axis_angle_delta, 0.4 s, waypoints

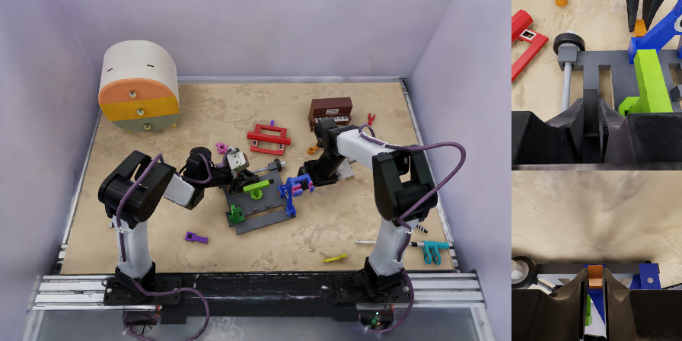R 298 -131 38, -7 27 -96, -96 -28 0, 15. L 325 15 46, 28 -92 -26, -96 -29 1, 14. Camera -162 13 966, 49 -1 -87, -1 -100 0

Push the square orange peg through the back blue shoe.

right position: 0.0 -0.3 0.0; rotation: 0.37 -0.49 -0.79 0.2; gripper: 3.0
left gripper: 0.0
